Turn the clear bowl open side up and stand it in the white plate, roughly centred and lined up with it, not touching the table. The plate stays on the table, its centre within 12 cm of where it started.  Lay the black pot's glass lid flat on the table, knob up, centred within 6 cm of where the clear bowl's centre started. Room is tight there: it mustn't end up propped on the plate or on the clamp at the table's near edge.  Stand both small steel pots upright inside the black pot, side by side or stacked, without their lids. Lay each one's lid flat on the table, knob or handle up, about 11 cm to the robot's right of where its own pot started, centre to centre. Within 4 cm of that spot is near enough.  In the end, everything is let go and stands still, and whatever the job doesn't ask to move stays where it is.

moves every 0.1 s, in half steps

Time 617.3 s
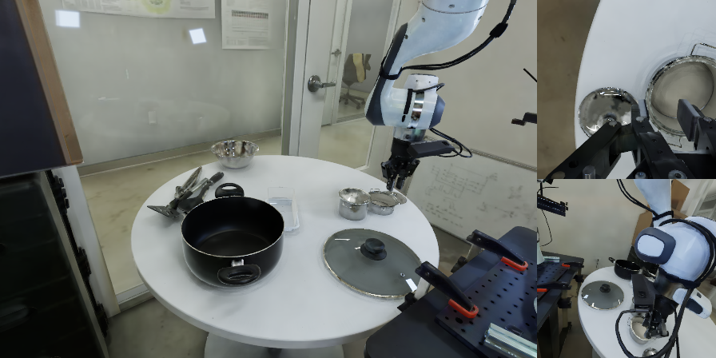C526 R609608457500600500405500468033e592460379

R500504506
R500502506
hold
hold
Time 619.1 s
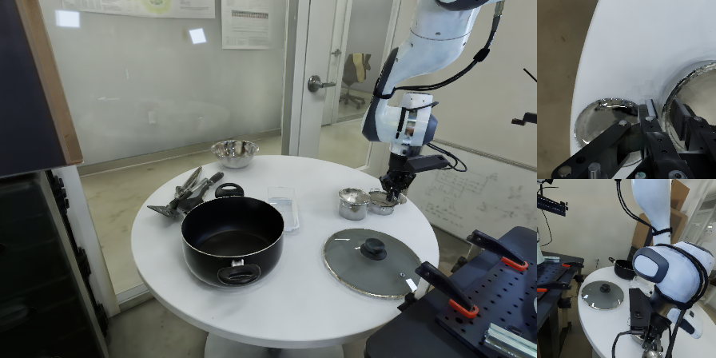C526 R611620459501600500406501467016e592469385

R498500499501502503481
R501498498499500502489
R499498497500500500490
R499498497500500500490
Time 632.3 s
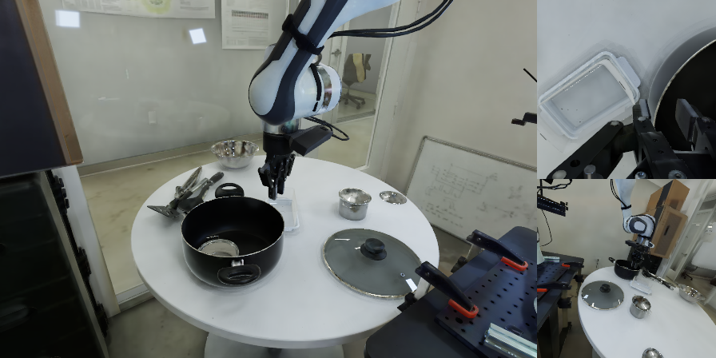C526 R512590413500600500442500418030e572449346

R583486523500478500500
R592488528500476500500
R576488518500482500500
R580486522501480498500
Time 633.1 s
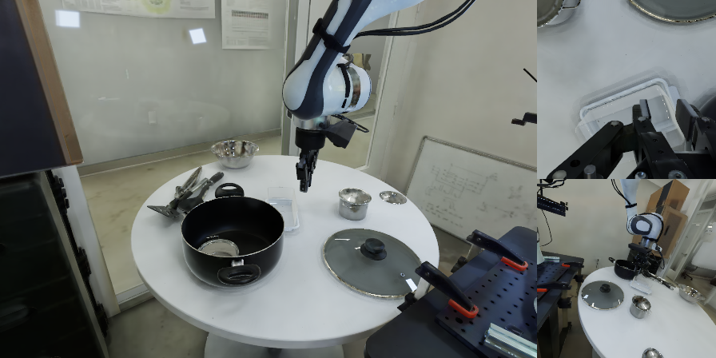C526 R531591425500600500458500409030e578447353

R580488522500478500500
R588490527500476500500
R572488519501480498500
R574490519501480498500
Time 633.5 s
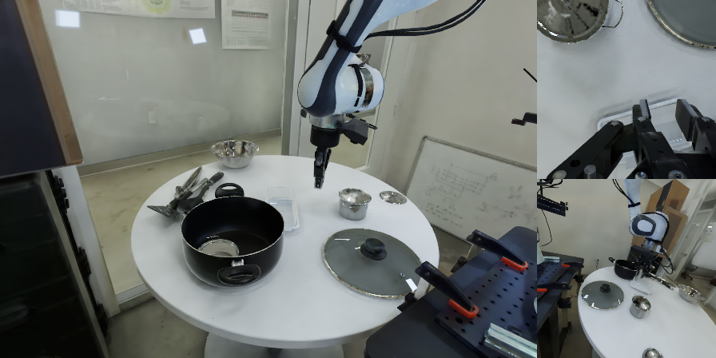C526 R543591431500600500468500405030e583446357

R575492522501478498500
R582494527500476500500
R568492517500482500500
R573496521500482500500
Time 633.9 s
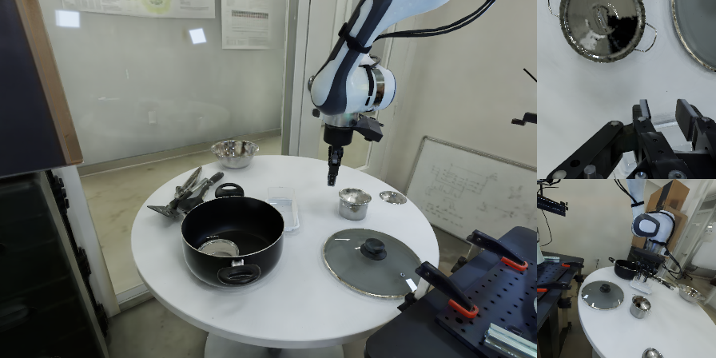C526 R552592437500600500478500403030e586446361

R574502524501478498500
R578506525501476498500
R565506520501480498500
R559510518499484497500
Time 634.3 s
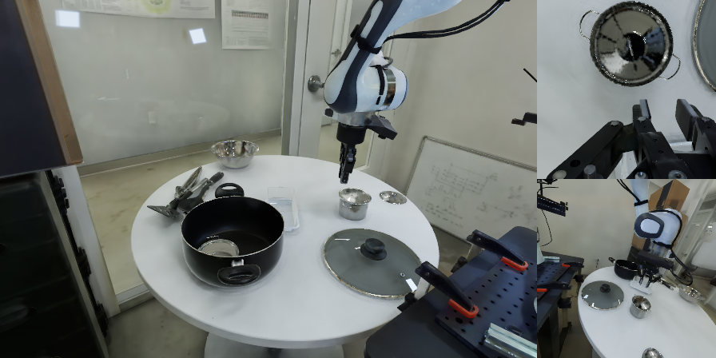C526 R562593442499600500487500401030e590446364

R550514515499484497500
R544516514501486498500
R537516514501488496500
R532514512501490496500
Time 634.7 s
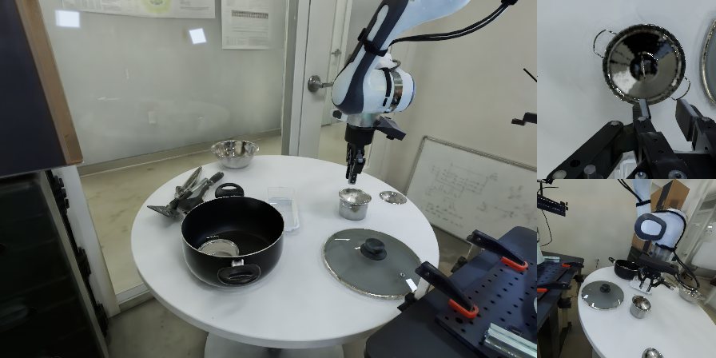C526 R568595444499600500493500400030e593447367

R526512510501490496500e515506516
R522510510501492498500e516504515
R522508510501492498500
R523508513501492498500
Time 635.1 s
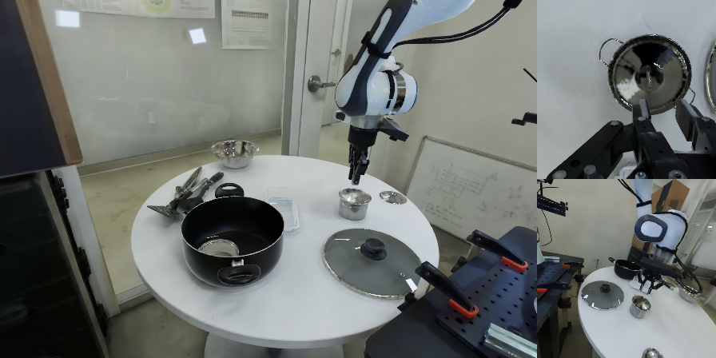C526 R571596446499600500496500400030e594448369

R523508513501492496500
R516506508500494496500
R511506504
R508504501
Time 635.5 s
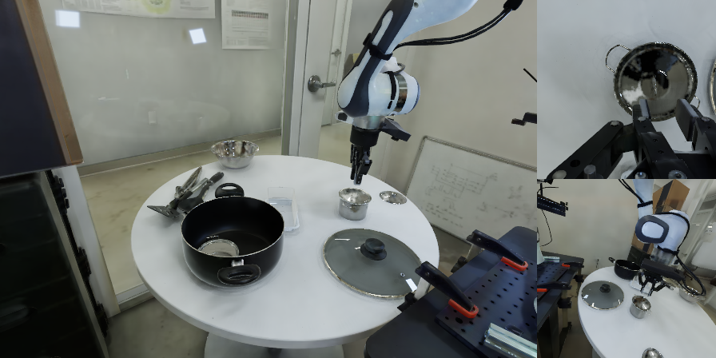C526 R572596447499600500498500400030e595448370

R507502498
R507502498
R507502498
R507502498
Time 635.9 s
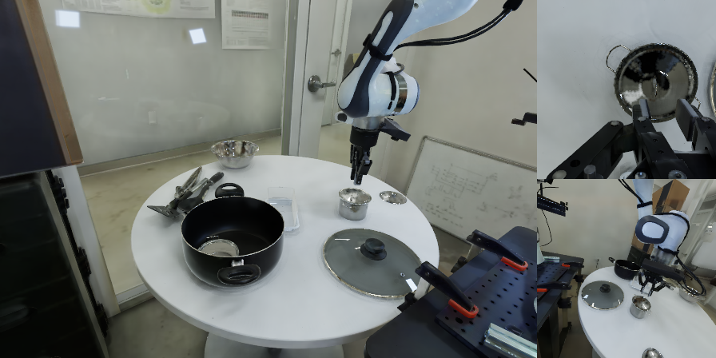C526 R573597447500600500500500400030e595448370

R505500498
hold
hold
hold
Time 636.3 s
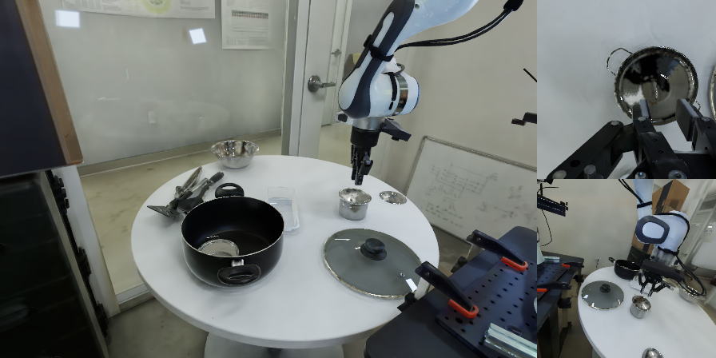C526 R573597447500600500500500400030e595449370

hold
R501526496499490502500
R505554498499478502500
R505568498500478500500
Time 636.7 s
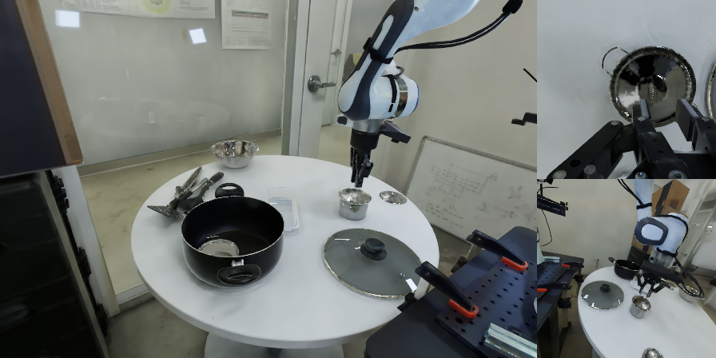C526 R573598446500600499502499400030e595449371

R506574507502484501500
R502554511504490501500
R497532514504492501500
R497512514506494502500
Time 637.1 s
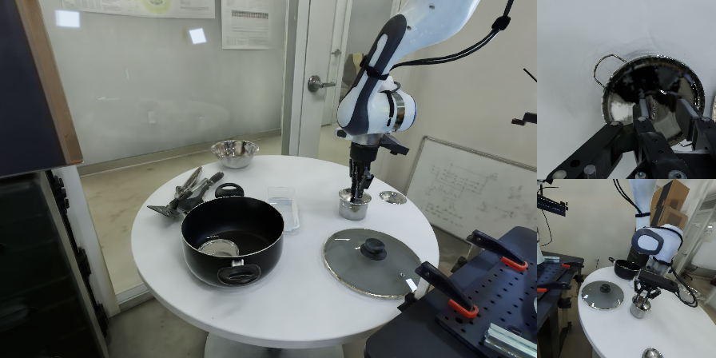C526 R575607445501600498507498400030e594454375

R495502513506494502500
R496500511506494502500
R499500508504494501500
R500502506
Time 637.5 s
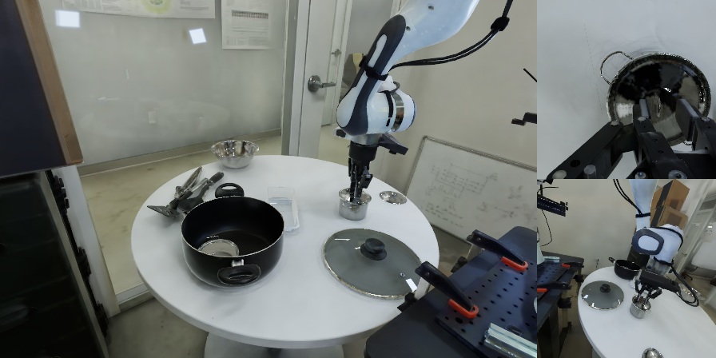C526 R574607446501600499509499400030e594455376

hold
R501502503502500501470
R500502500502500501470
R500500500499502502474
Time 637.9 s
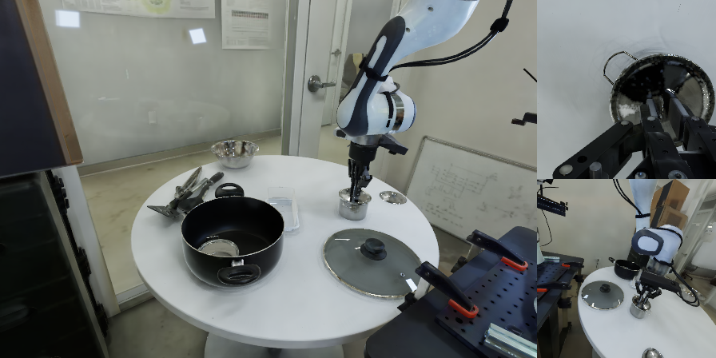C526 R574608447501600500510500401017e594455376

R499500497499502502483
R499500497499502502493
hold
hold
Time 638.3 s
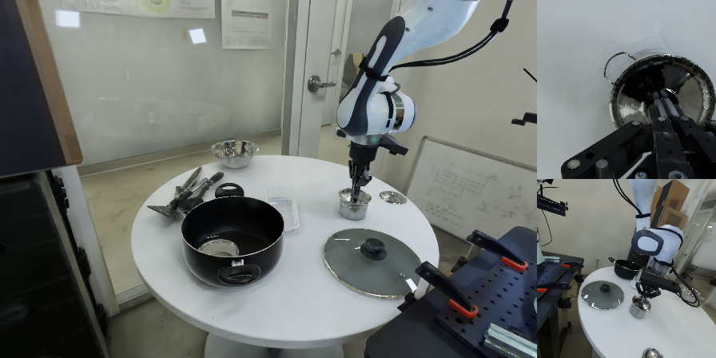C526 R574608447500600500510500400002e594455376

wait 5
R501484492
R503468486
R503450486
R505432487
R516438504498506499498
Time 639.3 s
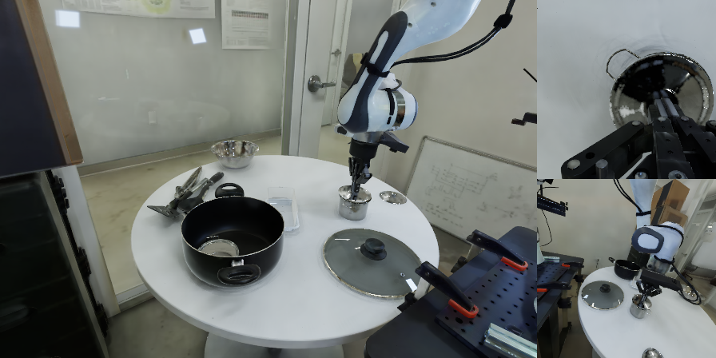C526 R574604448499600501509501400002e595453375

R529450520496512499498
R546466541497520497498
R557478558497528497498
R556484566495530496498
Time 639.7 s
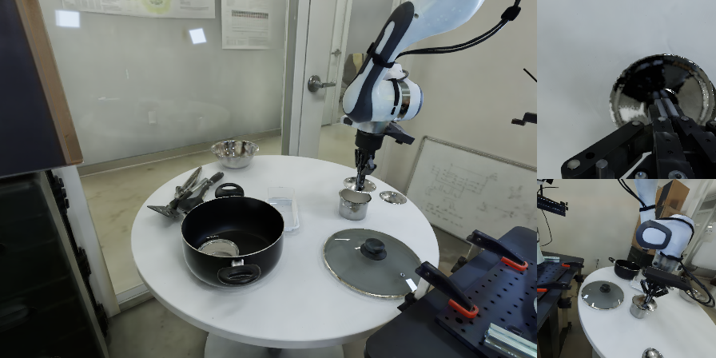C526 R579600453499600502501502400002e597452375

R555492574494532498498
R552498582494534498498
R548502578496532499498
R548510582497534497498
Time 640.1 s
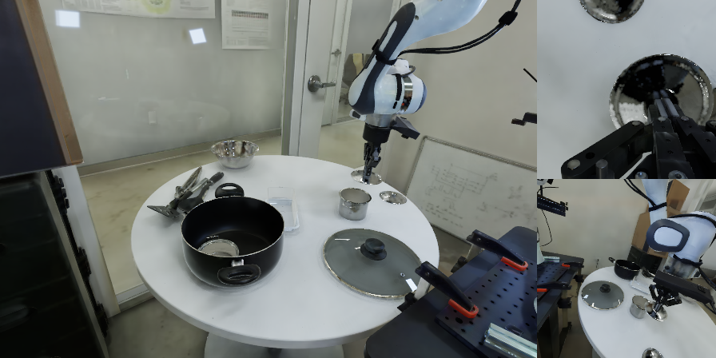C526 R586599462498600502489502401002e600454378

R550516583495538496498
R540516571495532496498
R524522550495526496498
R509526527495520496498
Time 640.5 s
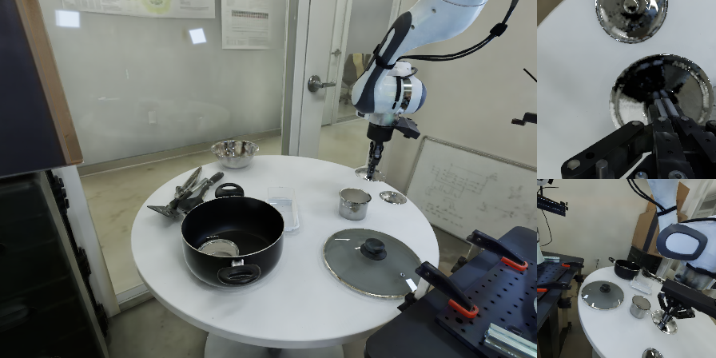C526 R593601472499600502474501403002e601460383

R500530513495516496498
R498530506497516497498
R496530505497516497498
R496528505499516497498
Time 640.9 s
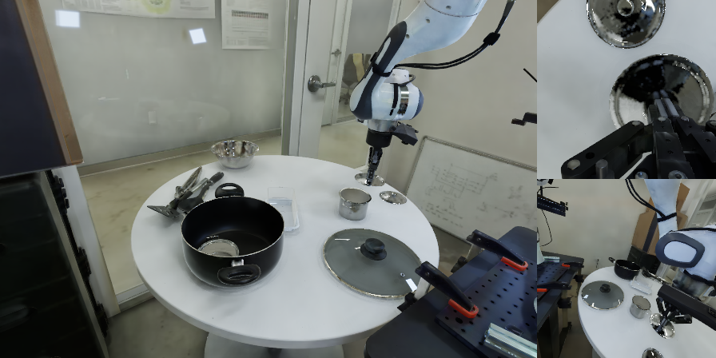C526 R593606472499600500467500406002e600464385

R493528506499514497498
R495528509501514496498
R492536510501516496498
R492540510501518496498
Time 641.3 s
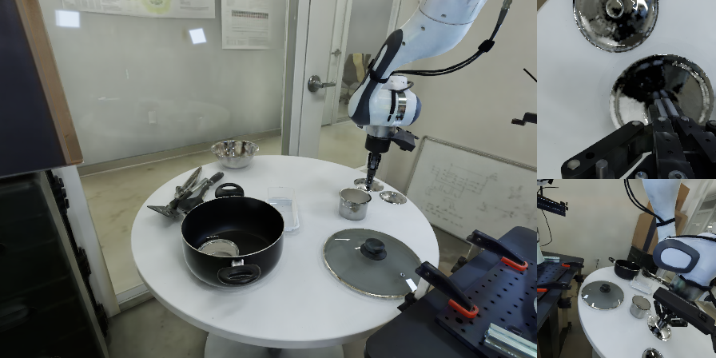C526 R593611471498600499462498408002e599467386

R492542510501516496498
R494530511502512494498
R495524513504512495498
R495518513504510495498e493520508
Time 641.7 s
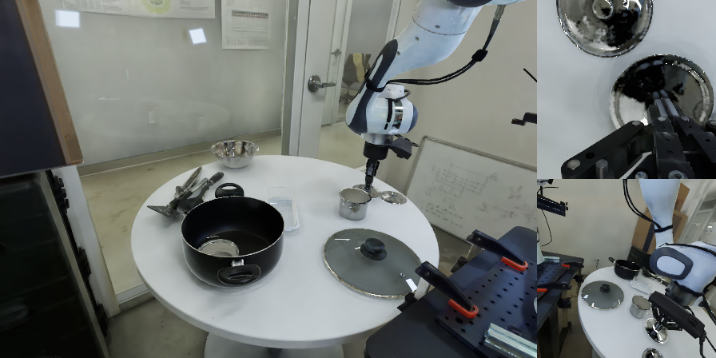C526 R592616470499600498457498410002e598470388

R495516513503510497498
R496516511503510497498
R500518513501510496498
R502518511501510496498
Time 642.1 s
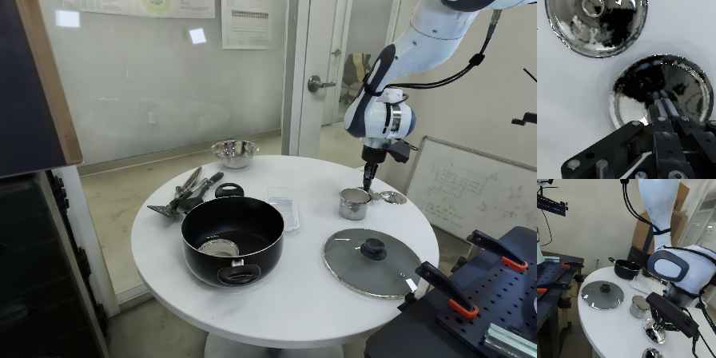C526 R591619470499600499454498411002e597472389

R501516513501508496498
R501510513503506497498
R501504515503504497498
R501500515
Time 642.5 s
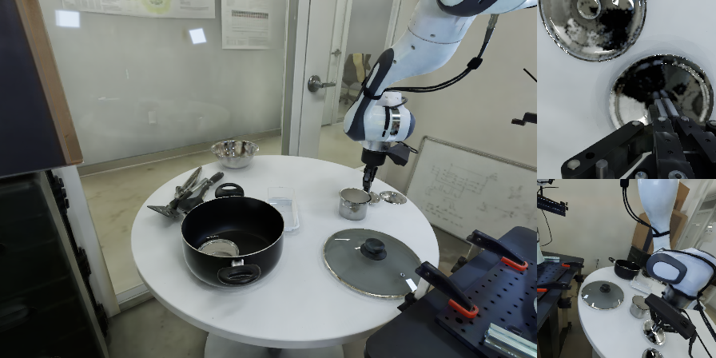C526 R591621470499600499452499412002e597473389

R501498515
R501496513
R502498511
R503500508
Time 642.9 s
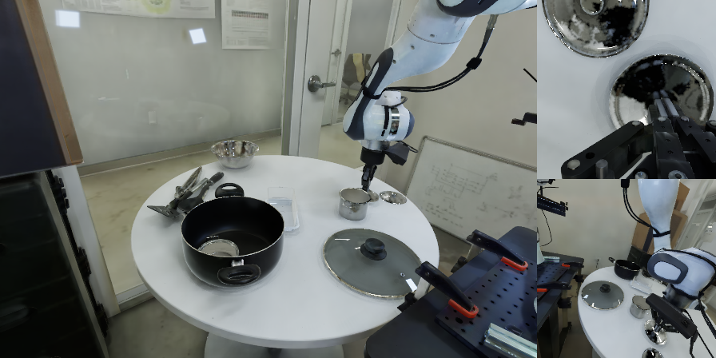C526 R591620471499600500451499413002e597473389

R505502504
R506502502
R506500500
R504498500
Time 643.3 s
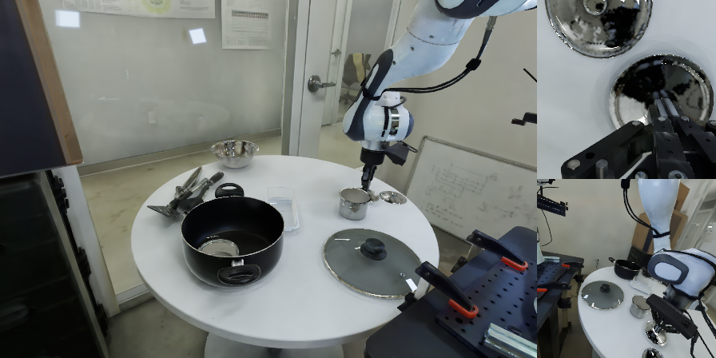C526 R591621472500600500451500413002e597474389

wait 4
R498506499
R498514499
R498520499
R498522499
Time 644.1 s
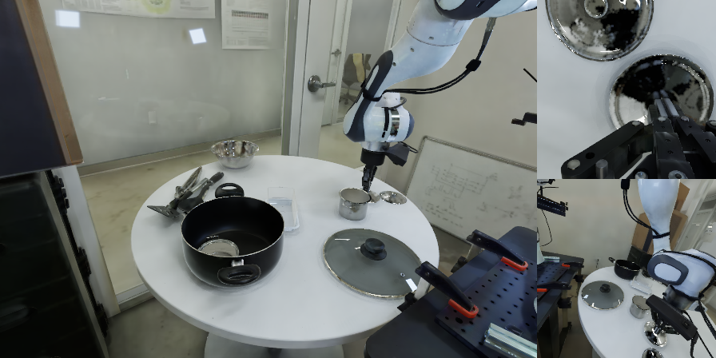C526 R592622471500600500451500413002e597475390

R496518500500500500515
R496514500500500500515
R495508502499500502513
R495504502
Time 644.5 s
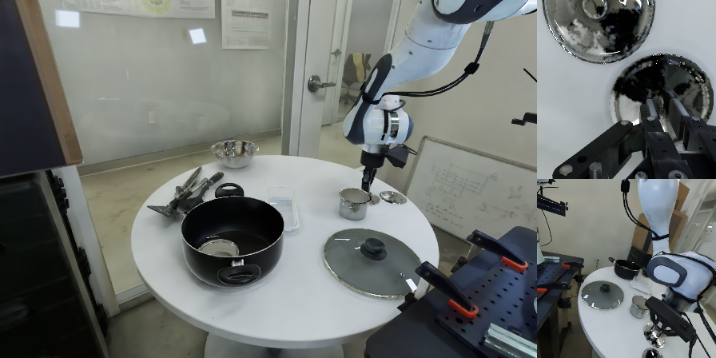C526 R592623472501600500451500413018e597476390

R496504500
R496506500
R496506499
R496504499
R496504499
R497504497
R497504497
R499476497500502500500
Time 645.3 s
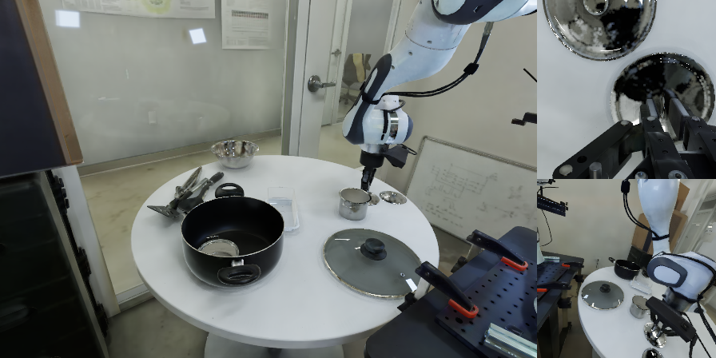C526 R592623472500600500451500413018e597476390

R499448497
R499418497500518500500
R500390496500534500500
R499380487498548499500
R498382476496554500500
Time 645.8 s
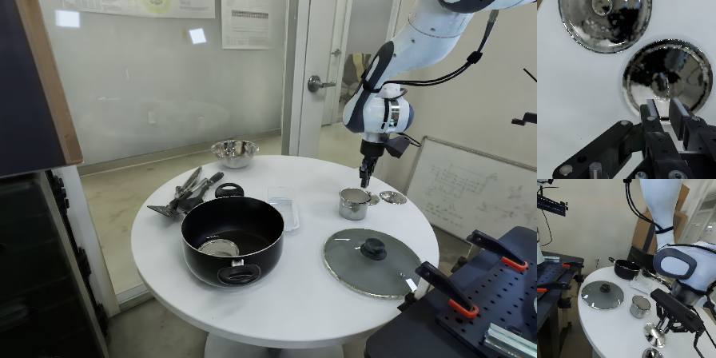C526 R591615475500600502441502419018e597472388

R491398462496556500519
R485416454496556500519
R474436443496558500516
R466450436496558500507
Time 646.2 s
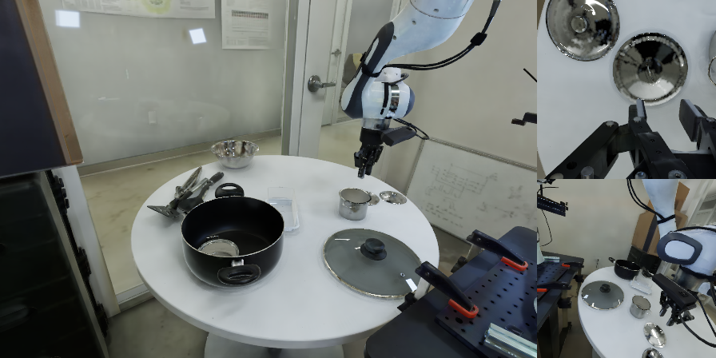C526 R588604473500600502419501441037e593465383

R458462431496558500500
R453470427496558500500
R449474425496558500500
R448474427497558501500
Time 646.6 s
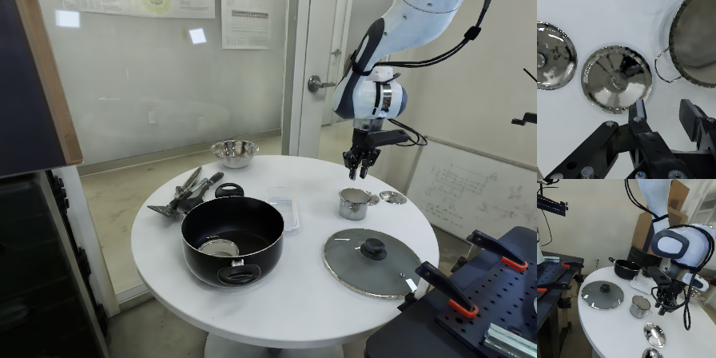C526 R581604467500600500407500463037e588462378

R450474430498558499500
R451474432500560500500
R469472447500544500500
R473474451502540501500
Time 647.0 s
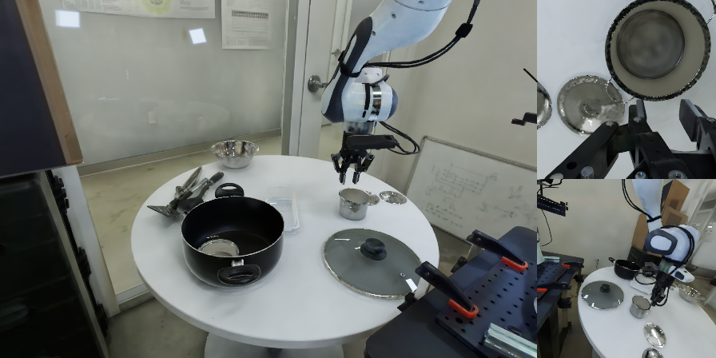C526 R572604460501600499401501489037e582461373

R478474455502538501500
R481474459502536501500
R487474465502528501500
R489474468502524501500
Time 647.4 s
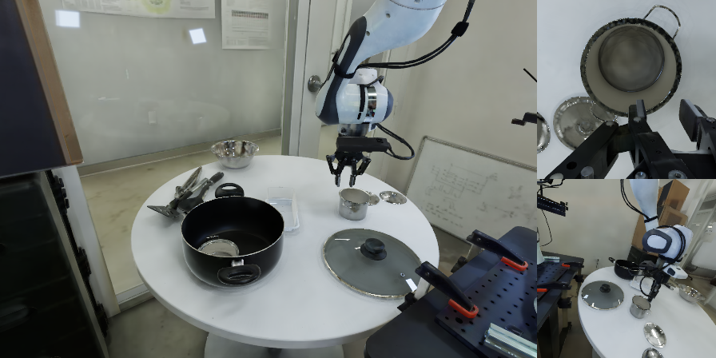C526 R567604455501600499400501506037e578461370

R492474471502522501500
R494474472501520503500
R492474471501520503500e505470474
R492474471503518503500
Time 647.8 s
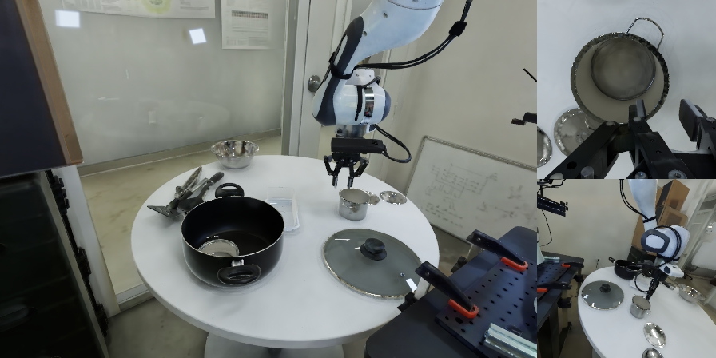C526 R565605453501600499401501514037e577461369

R491472473504518501500
R490474470502518501500
R493474474501514503500
R498474478501510503500
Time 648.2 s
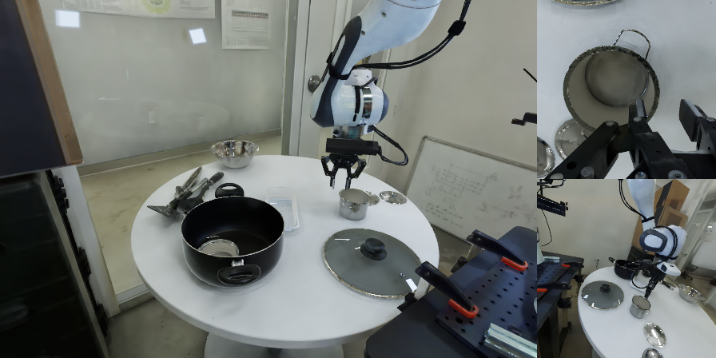C526 R563605452501600499402501521037e576460368

R504472482501506503500
R508472486
R508472486
R508472486
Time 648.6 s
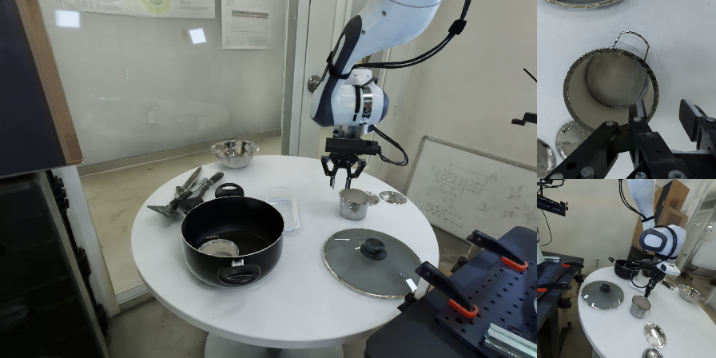C526 R563604451501600499403501522037e576460367

R506476485
R503482486
R502490490
R501498496
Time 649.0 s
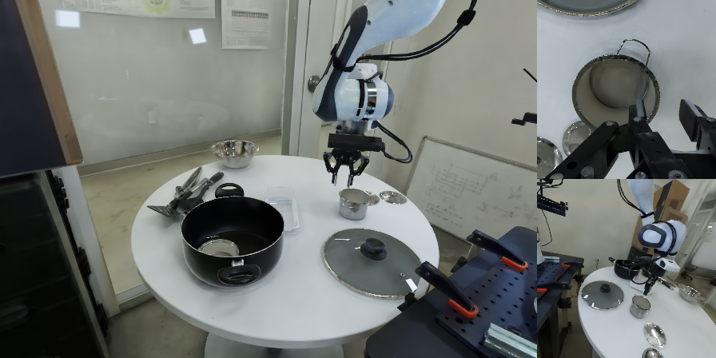C526 R563601449500600499403500524037e577457365

R501504503
R500506504
R500506506
R500506506
R500506506
R500506506
R500506506
R500506506
R500506506
R500504506
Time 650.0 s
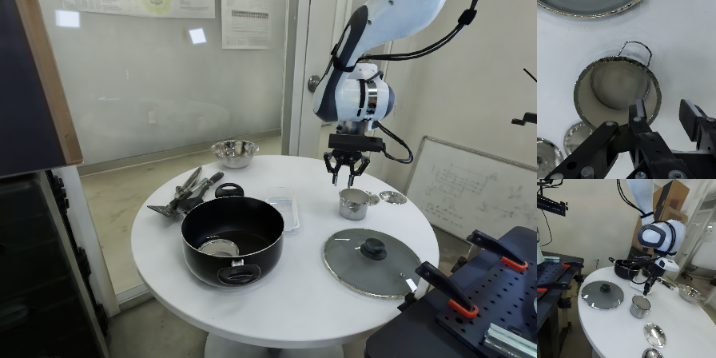C526 R564601449500600499403500524037e577456365

R498504506
R499502504
hold
hold
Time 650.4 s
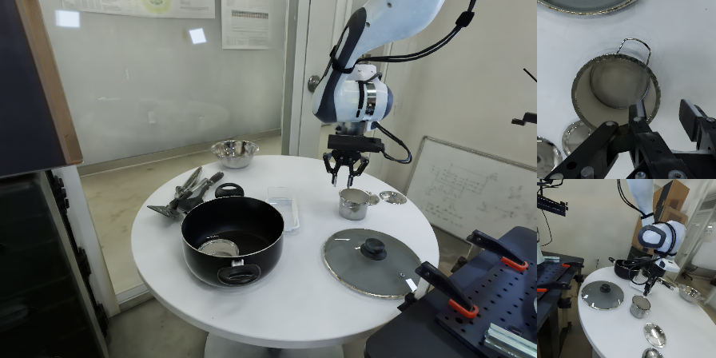C526 R563601449500600500403500523037e577457365

hold
hold
R503522503
R504546506
R504568506
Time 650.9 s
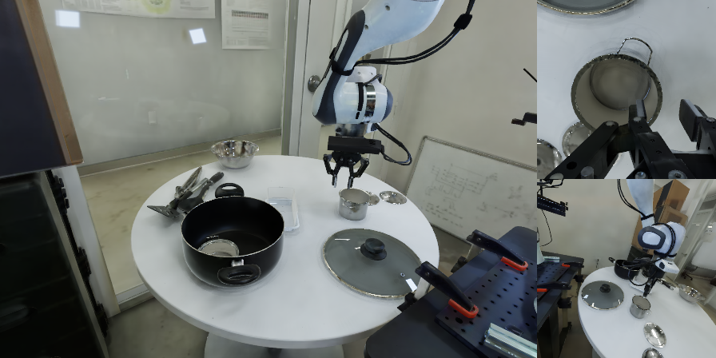C526 R564603450500600499403500524037e577458366

R502584507
R498566506
R496542505
R493518506
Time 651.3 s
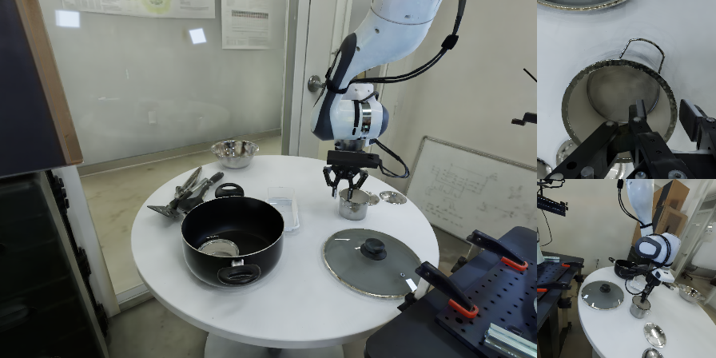C526 R565613450502600499403502524037e574465370

R492502505
R490496503501498503464
R493496502501498503464
R494498498501498503467
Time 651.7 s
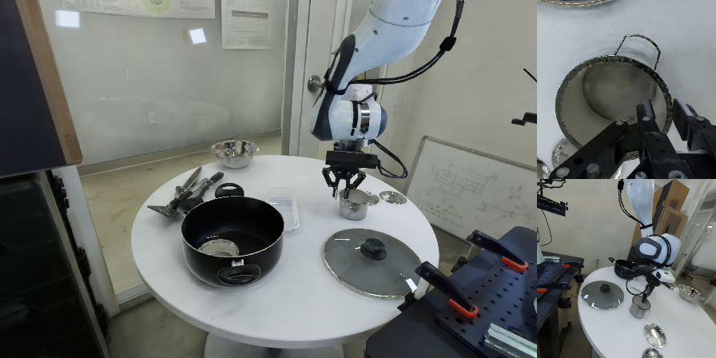C526 R564613451501600500403501524024e574466370

R497498497499498502477
R499498497499498502486
R501496498499500502495
R501496496
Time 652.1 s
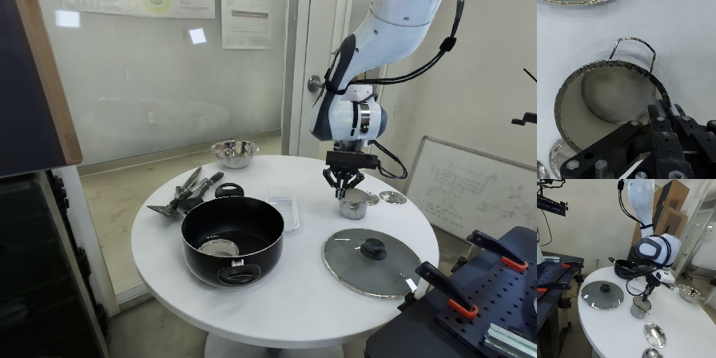C526 R564613451500600500403500523004e575466371

R500496496
R500496496
R500498496
R500498496
R500498496
R501498496
R500474494
R501450492
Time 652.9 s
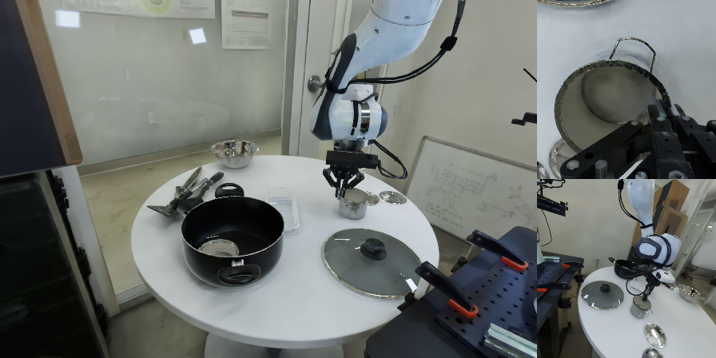C526 R564613451500600500403500524004e575464370

R479414477500488500497
R457386460499478497497
R437372440498468495497
R424370424498464495497
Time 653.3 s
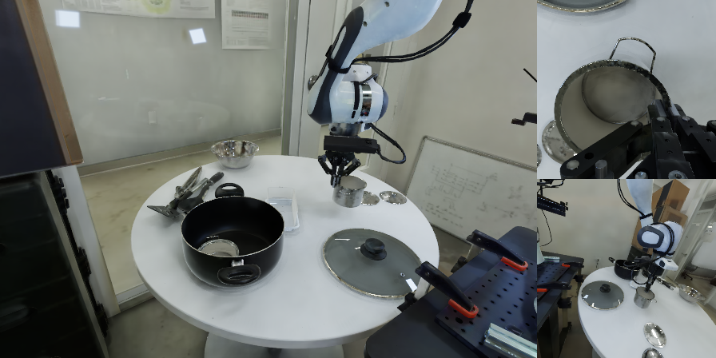C526 R556599448498600502401498513004e577456363

R417380413498462495497
R419390409496462494497
R427414415496466494497
R437434425496472494497
